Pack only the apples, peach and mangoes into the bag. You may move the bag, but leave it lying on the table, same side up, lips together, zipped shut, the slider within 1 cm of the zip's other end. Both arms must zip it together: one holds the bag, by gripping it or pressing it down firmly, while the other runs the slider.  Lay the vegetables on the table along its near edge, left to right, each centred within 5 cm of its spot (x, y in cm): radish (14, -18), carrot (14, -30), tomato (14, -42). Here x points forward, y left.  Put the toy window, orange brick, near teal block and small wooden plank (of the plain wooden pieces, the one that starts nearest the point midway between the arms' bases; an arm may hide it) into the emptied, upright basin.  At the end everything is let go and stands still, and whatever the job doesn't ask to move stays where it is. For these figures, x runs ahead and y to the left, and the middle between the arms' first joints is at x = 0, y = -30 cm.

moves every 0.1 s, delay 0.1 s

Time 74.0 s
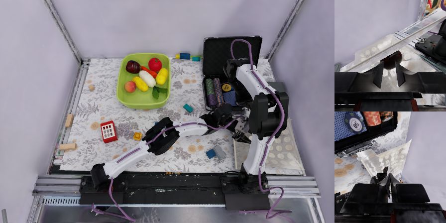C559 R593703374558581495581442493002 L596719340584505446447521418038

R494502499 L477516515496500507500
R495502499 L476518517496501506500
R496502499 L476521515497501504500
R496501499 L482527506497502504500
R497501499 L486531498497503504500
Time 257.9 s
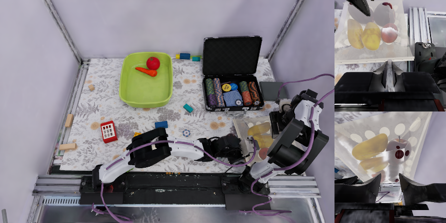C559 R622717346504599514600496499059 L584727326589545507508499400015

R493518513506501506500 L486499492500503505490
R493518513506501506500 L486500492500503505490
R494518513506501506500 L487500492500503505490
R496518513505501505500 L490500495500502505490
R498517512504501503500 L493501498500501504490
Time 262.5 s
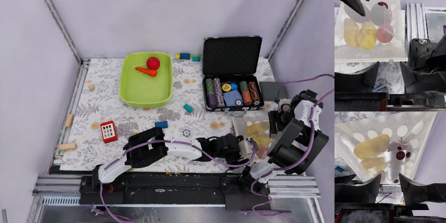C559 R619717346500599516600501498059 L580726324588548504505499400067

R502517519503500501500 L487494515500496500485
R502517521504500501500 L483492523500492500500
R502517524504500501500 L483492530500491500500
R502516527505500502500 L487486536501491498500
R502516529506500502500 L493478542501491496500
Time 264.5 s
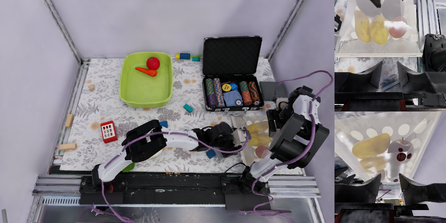C559 R619717347500600508600500499059 L576728336586550505507498400050

R503515534512501501500 L499489511501496498500
R503515534512501501500 L500489507501497498500
R503515534512501501500 L501489502501498498500
R503515534512501501500 L501489500
R503515534513501501500 L501490500
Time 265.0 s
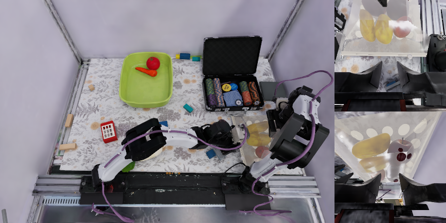C559 R619717347500600508600500499059 L575728339586550507509498400050

R503515534513501501500 L501490500
R503515534512501501500 L501494500
R503515534512501501500
R503515534513501501500 L500503499
R503515534513501501500 L500504499
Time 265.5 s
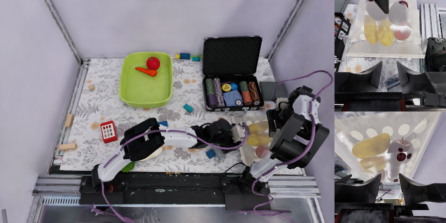C559 R619717347500600508600500499059 L575724339587548509510499401050

R503515534512501501500 L500503499
R503515534512501501500 L500503500
R503515534513501501500 L499503500
R503515534513501501500 L500503500
R503515534512501501500 L500503499
R503515534512501501500 L500503499
R503515534513501501500 L500503500
R503515534513501501500 L499503500
R503515534512501501500 L500503500
R503515534513501501500 L504505496499501500500
R503515534513501501500 L507506492498502500500
R503515534513501501500 L511507489497503500500
R503515534512501501500 L515508487497504500500
R503515534512501501500 L514511483497504500500
R503515534513501501500 L509517478497504502500
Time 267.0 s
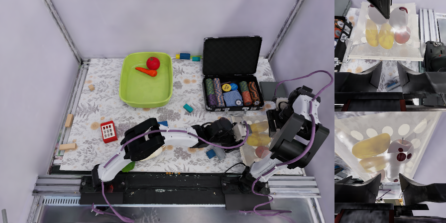C559 R619717347500600508600500499059 L578722340588546509511498401050

R503515534513501502500 L504520475497504503500
R503515534513501501500 L504518476498503503500
R503515534513501501500 L503518477498502503500
R503515534512501501500 L502518479499501503500
R503515534513501501500 L501518479499501503500
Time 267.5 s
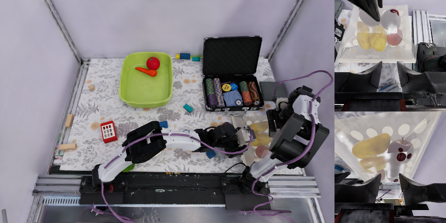C559 R619717347500600508600500499059 L580722333589546505508496400050

R503515534513501501500 L500518480499501503500
R503515534513501501500 L499519481499500503500
R503515534513501501500 L497519483499500503500
R503515534513501501500 L496520485499500503500
R503515534512501501500 L496520486500500504500
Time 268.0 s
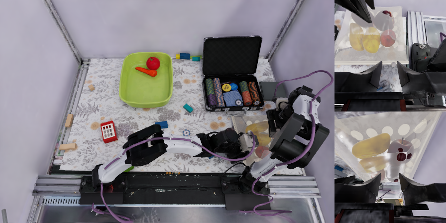C559 R619717347500600508600500499059 L582722327589545504507495400050

R503515534512501502500 L497517487500500503500
R503515534513501501500 L497515487500499503500
R503515534513501501500 L497516488500500503500
R503515534513501501500 L496516491500500503500
R503515534513501501500 L496515494500500503500
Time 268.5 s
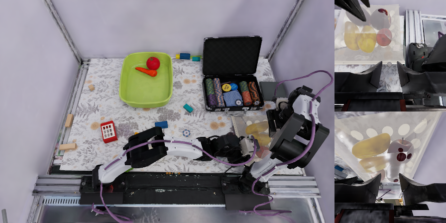C559 R619717347500600508600500499059 L582723323589546504507496400050

R503515534513501501500 L496515496500500503500
R503515534513501501500 L496515497500500503500
R503515534513501501500 L496515496500500503500
R503515534513501501500 L496514496
R503515534513501501500 L497512497
R503515534513501501500 L498509498
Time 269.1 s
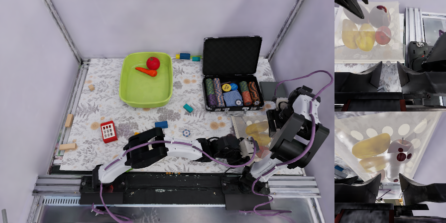C559 R619717347500600508600500499059 L581725322588547504507496400050

R503515534513501501500 L499507499
R503515534513501501500 L499507501
R503515534513501501500 L499506501
R503515534513501501500 L499504501
R503515534513501501500 L499503500
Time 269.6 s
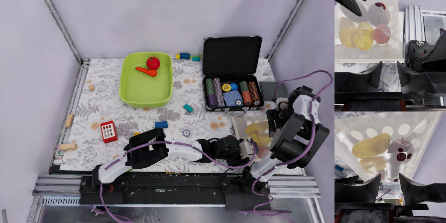C559 R619717347500600508600500499059 L581726322588547504507496400050

R503515534513501501500 L499503500
R503515534513501501500 L499503501
R503515534513501501500 L499503500
R503515534513501501500 L499503500
R503515534513501501500 L499503500
R503515534513501501500 L499503500
R503515534513501501500 L499502500
R503515534513501501500 L499502500
R503515534513501501500 L499502500
R503515534513501501500 L499502500
R503515534513501501500 L499502500
R503515534513501501500 L499502500
R503515534513501501500 L496499504
R503515534513501501500 L492497508
R503515534513501501500 L488496514
R503515534513501501500 L485495518
R503515534513501501500 L483496524
R503515534513501501500 L483497530
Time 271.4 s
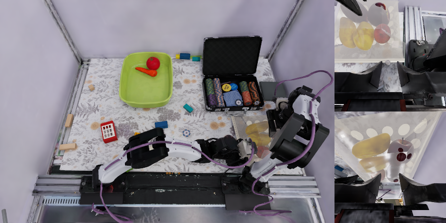C559 R619717348500600508600500499059 L579728323588547504507495400050

R503515533513501501500 L493485529
R503515534513501501500 L502477523501503495500
R503515534513501501500 L506477515501504495500
R503515534513501501500 L509478510502504495500
R503515534513501501500 L512479509502504495500
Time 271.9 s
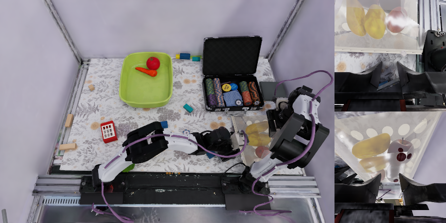C559 R619717348500600508600500499059 L574732333585552506510494401050

R503515534513501501500 L515479509502503494500
R503515534513501501500 L515479508502503494500
R503515534513501501500 L515479507502503494500
R503515534513501501500 L517477506502503494500
R503515534513501501500 L518479505502503495500
